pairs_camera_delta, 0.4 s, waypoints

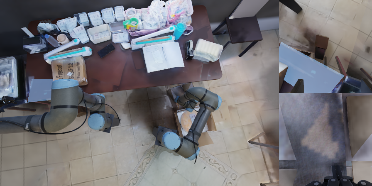R 570 48 1750, -8 -5 100, 95 -31 6, 0. L -848 89 920, 0 20 98, -81 58 -11, 87. Camera 1258, 0 -20 -98

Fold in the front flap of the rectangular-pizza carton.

R: position x=+1 y=+6 z=+21 rotation rx=-0.7 ry=+0.0 rz=+0.0 grip=-1 | L: position x=+0 y=+1 z=+0 rotation rx=+0.0 ry=+0.0 rz=+0.1 grip=+1
